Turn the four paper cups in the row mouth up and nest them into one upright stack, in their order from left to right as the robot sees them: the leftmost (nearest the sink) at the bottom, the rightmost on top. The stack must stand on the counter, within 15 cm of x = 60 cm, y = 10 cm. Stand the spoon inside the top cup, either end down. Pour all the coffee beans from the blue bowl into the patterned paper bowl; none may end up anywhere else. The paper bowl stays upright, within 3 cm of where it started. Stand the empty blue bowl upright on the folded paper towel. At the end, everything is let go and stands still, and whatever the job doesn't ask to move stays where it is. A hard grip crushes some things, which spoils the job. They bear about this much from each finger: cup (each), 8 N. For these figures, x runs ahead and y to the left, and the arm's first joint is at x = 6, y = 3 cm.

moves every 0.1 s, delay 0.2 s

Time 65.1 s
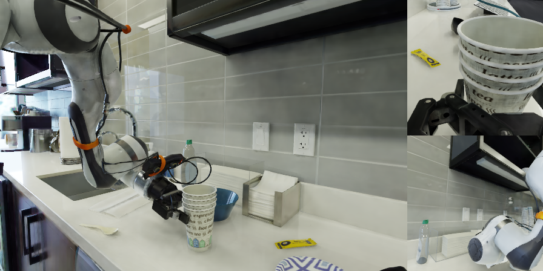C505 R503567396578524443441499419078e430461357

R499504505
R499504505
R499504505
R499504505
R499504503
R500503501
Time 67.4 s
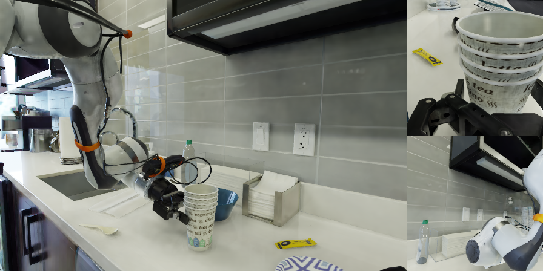C505 R502568398578524442441499420078e430463359

hold
R498502502500500500506
R496504504500500500506
R489505509
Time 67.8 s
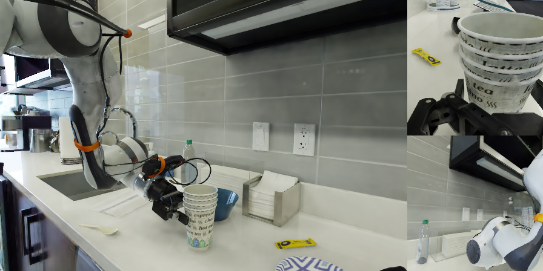C505 R502568398578524442441499419079e430463359

R483504514
R474500521
R468494527
R463489529500501500500
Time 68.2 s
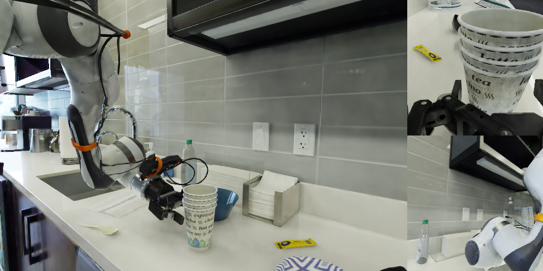C505 R498568400578525443442498419084e428463360

R461488529501501502500
R461488527502501503500
R460494521504500507500
R459500515506500510500
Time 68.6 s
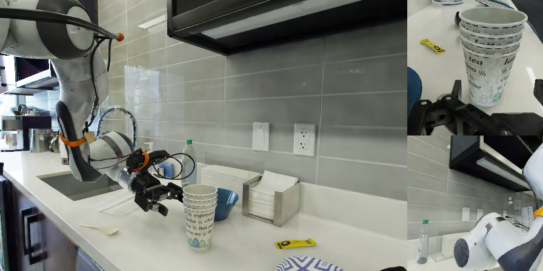C505 R487566407579527445443499418084e425462360

R458504511507499512500
R457508510508498513500
R457510508509497514500
R457510506509496514500
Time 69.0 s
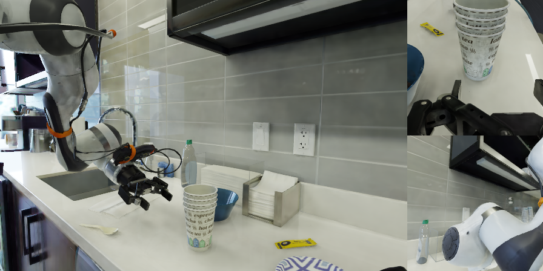C505 R474565412576538447444498417084e422460358

R457510505509496515500
R456510505509496515500
R457509505509496514500
R457510505509496514500
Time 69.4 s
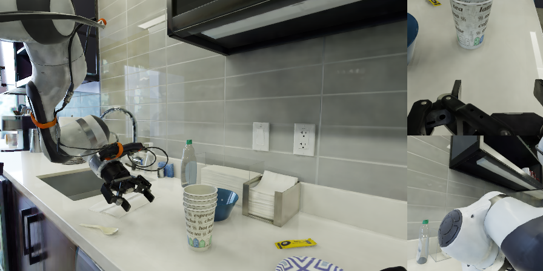C505 R457569415570555455448497415084e418456353

R457510505510496515500
R458510505509497515500
R458509506509497515500
R458509506509497515500
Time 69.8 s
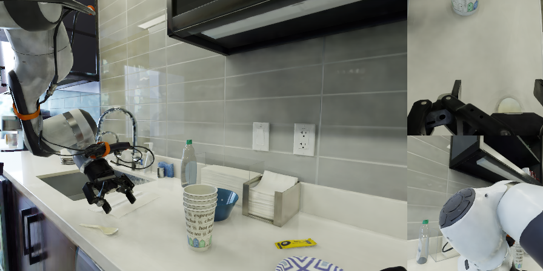C505 R445571416564567463452497412084e416452348

R458509507509497515500
R460511506509497514500
R464512506508497513500
R469512505507497512500
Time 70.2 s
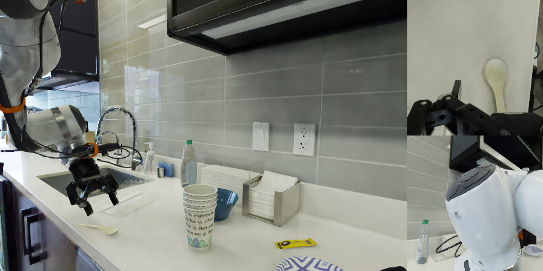C505 R429575419553580472456498410084e413450343

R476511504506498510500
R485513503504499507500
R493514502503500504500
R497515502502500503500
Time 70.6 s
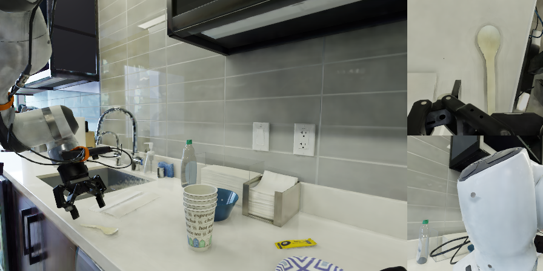C505 R419578420546586479459500409084e412448341

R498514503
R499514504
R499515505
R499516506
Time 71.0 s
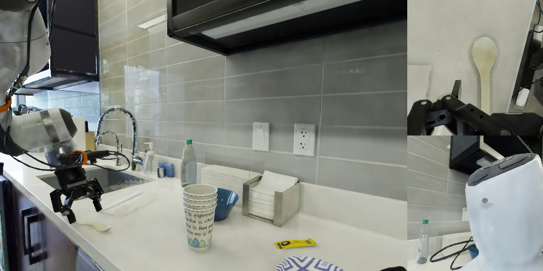C505 R418581419544587480460500408084e412448341

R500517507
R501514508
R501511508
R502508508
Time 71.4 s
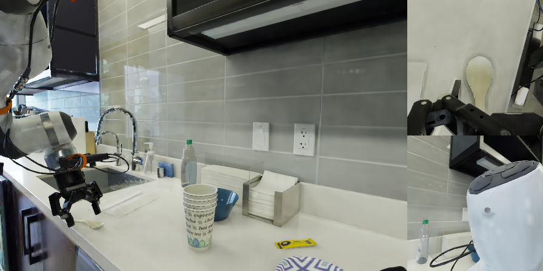C505 R418584418543588480460499408084e413449342

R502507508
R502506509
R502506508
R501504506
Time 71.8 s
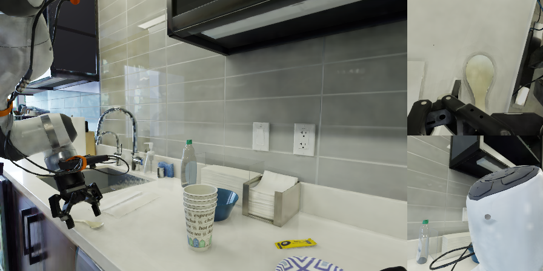C505 R418585419544588481460500408084e413449343

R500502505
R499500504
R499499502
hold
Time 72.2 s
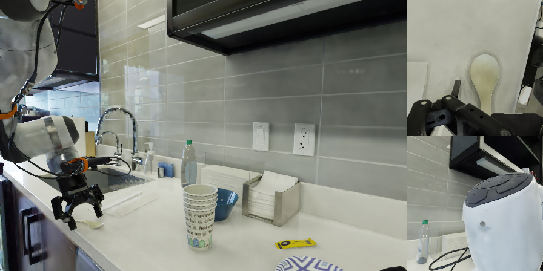C505 R418586420543588481459500409084e414450344

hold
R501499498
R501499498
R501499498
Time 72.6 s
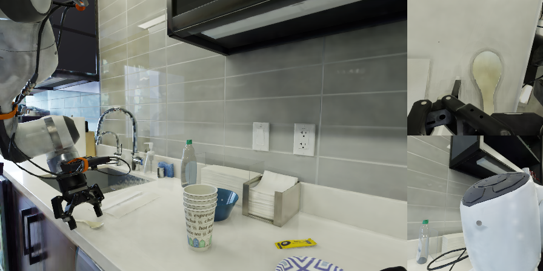C505 R418586421543588481459500409084e414450345

R501499498
R501499498
R501499498
R501499498
R492499505501500503500
R483500511503500506500
R476500516504501509500
R473501518504501510500
R475502518504501510500
R482503514502500509500
R484504512502500508500
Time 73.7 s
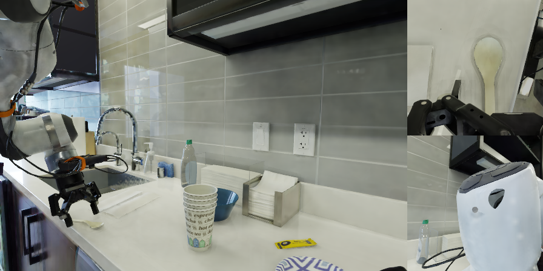C505 R413585424539590484459502409084e414450345

R485504511501500508500
R485504511501500508500
R485504511501499508500
R485504511501499508500
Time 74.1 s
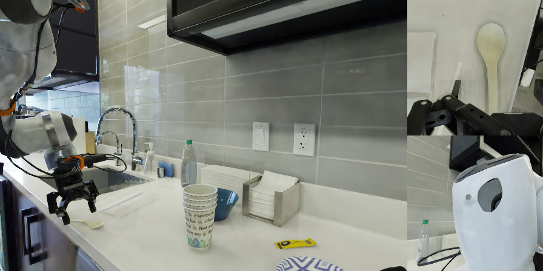C505 R409585426535592485458502409084e414451345

R485504511501499507500
R487504510501499507500
R489503508501499506500
R491503506501499506500
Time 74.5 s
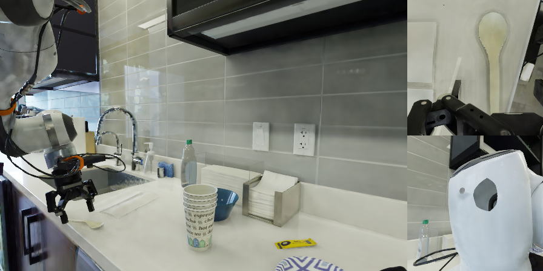C505 R407585428533594486458502409084e414451346

R493503505500499505500
R493503504500499505500
R494503504500499505500
R495502504500500504500
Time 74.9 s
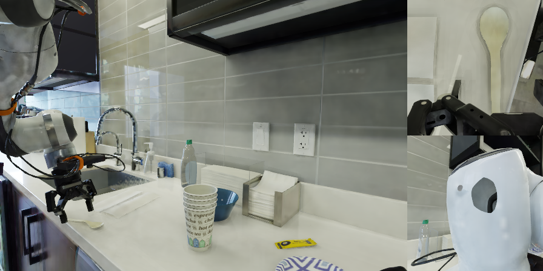C505 R406586429531594487458501409084e414451346

R497502503
R498501502
hold
hold
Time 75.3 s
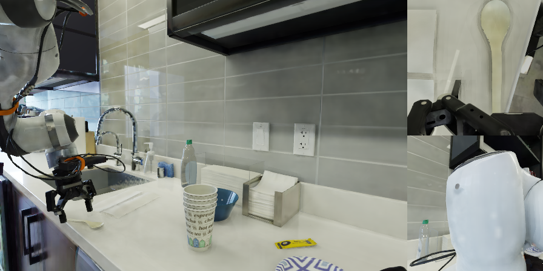C505 R405586430528595487458500409084e415451347

hold
hold
R500499499500500499460
R500499499500500499460
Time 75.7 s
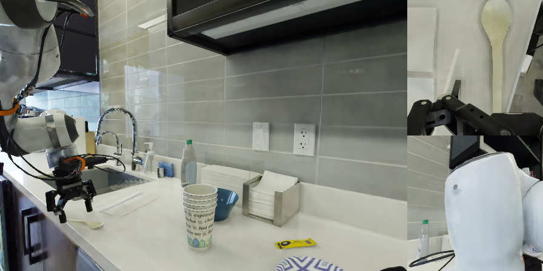C505 R405586430528595487458500409084e415452347

R500499499500500499460
R500499499500500499460
R500499499500500499460
R501499499500500499460
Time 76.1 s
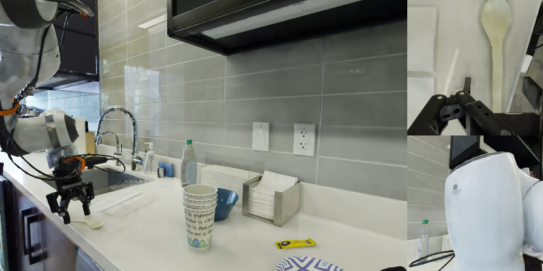C505 R404586430528595487458500409053e415452347

R501499499500500499460
R501499499500500499466
R501499499500500499475
R501499499500500499484
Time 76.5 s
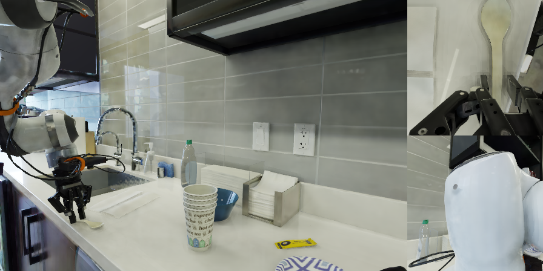C505 R404586430528595487458500409020e415452347

R502500499500500499489
R502500499500500499489
R502500499500500499489
R502500499
R502500499
R502500499
hold
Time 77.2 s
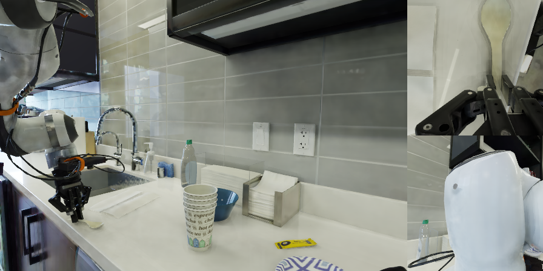C505 R404586430528595487458500409011e415452347

R511479496502500503490
R520459494504500507490
R536445488506500514490
R550438482509499518490
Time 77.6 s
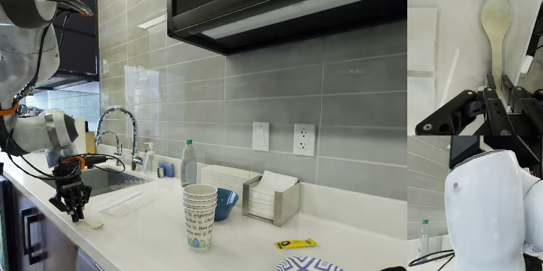C505 R405585430527595487458500409011e414451345

R558439478512499521490
R561443475514499521490
R560447475515498521490
R557449477515498521490
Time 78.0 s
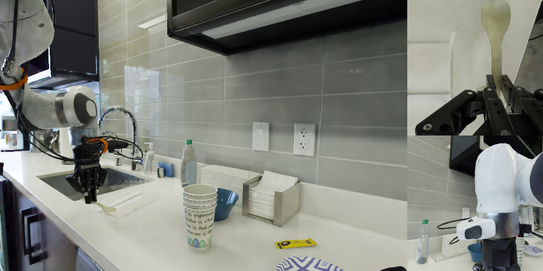C505 R421566426506600492456496410011e412444327

R555450477515498521490
R554450478514498522490
R553449480514498522490
R553448483513498522490
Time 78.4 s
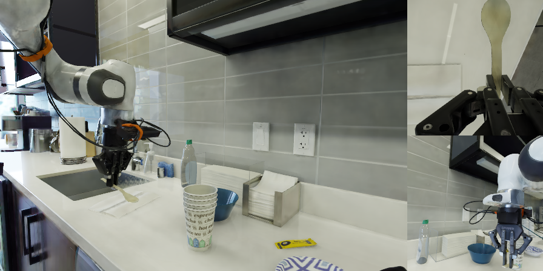C505 R439551420485599505456498410011e409442314

R553446487513498523490
R555446490514498523490
R552454494513498521490
R549464498512498519490
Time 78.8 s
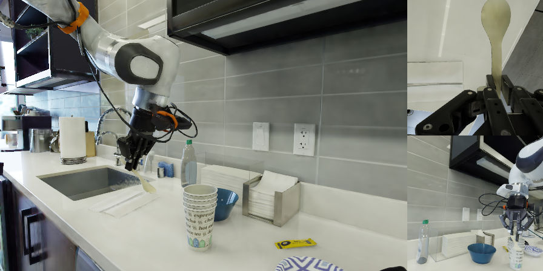C505 R453538413466593514456497410011e411441309

R546473501510497517490
R535483505508497513490
R537488504508498513490
R541491502509498515490
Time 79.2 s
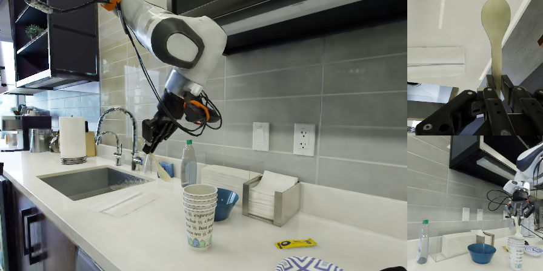C505 R468525407448583523457498410011e418442312

R545491499510498516490
R541494500509499513490
R539496502509499511490
R534497504508499509490
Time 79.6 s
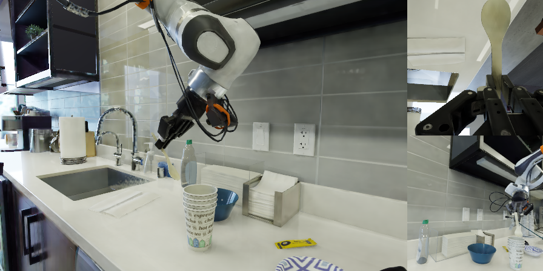C505 R477522404438573527457497410011e426444318

R530497504508498508490
R528497504507499507490
R525498504507499506490
R523498504507499505490
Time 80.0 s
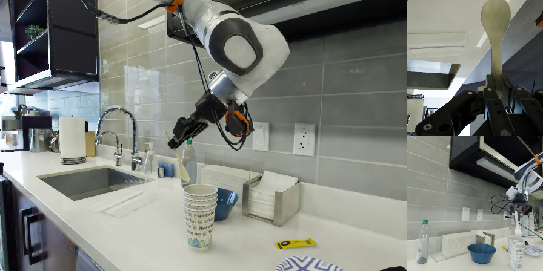C505 R484522403432567529458496409011e433446322

R520498504506499505490
R519498504506499505490
R519498504506500504490
R519499504506500504490
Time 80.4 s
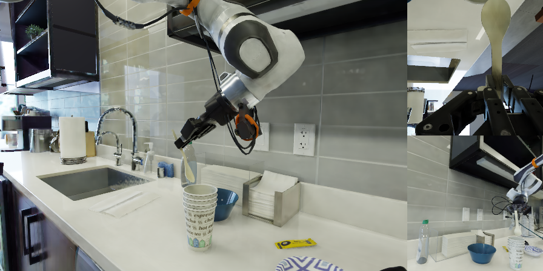C505 R487521402429564530458496409011e437448325

R517500504506500503490
R514500505506500502490
R511500506505500501490
R509500506505500501490
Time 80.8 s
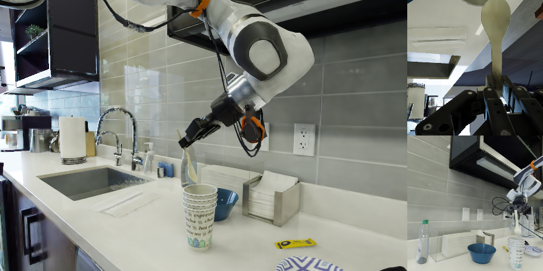C505 R490521402427561531458496409011e440449326

R508499506505500501490
R508499506505500501490
R508500505504500501490
R506501503
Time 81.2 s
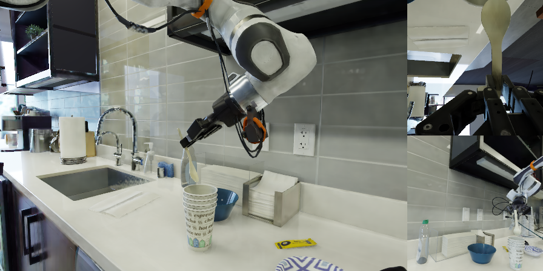C505 R490521402427560532458497409011e441450326

R503501502
hold
hold
R498499500
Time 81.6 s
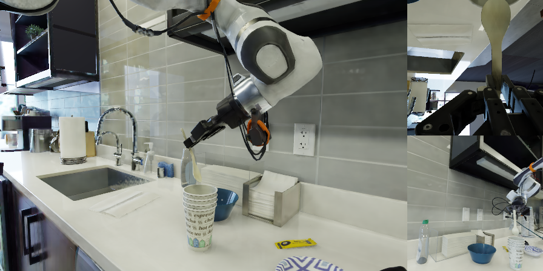C505 R492521403426559534458499409011e443451327

hold
hold
hold
hold
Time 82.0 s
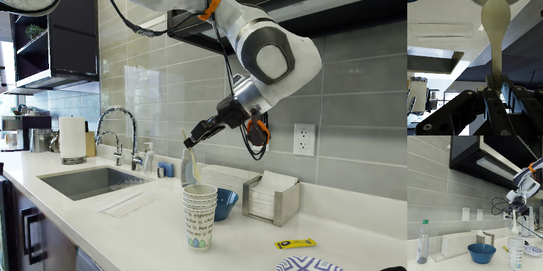C505 R492521403426559534458500409011e443451327

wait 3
R500514497
R502529494
R502534493
R506546494
R507549495
R507543497
R507540497
